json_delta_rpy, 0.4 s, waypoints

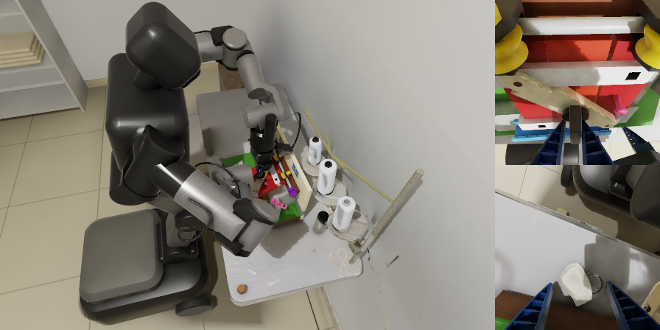R 172 -152 27, -6 -3 -100, -39 92 0, 55. L 305 -55 158, -3 -8 -100, 6 -99 8, 15. Camera 115 -677 1085, 14 58 -80, 97 -23 0

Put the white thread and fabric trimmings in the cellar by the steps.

{"right": {"position": {"x": -1.7, "y": -1.6, "z": -5.8}, "rotation": {"roll": -0.1, "pitch": 0.1, "yaw": 0.2}, "grip": 0.55}, "left": {"position": {"x": 0.1, "y": 25.8, "z": 0.4}, "rotation": {"roll": 1.7, "pitch": 0.0, "yaw": -0.3}, "grip": 0.13}}
